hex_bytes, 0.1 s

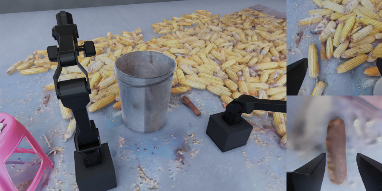R 839 745 308, 39 92 -11, 90 -40 -17, 38. L -316 356 822, -24 65 72, 94 -1 33, 86. Camera 761, 0 57 82, 100 1 0

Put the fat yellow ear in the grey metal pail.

8018117C0800800800659800800800800800800000
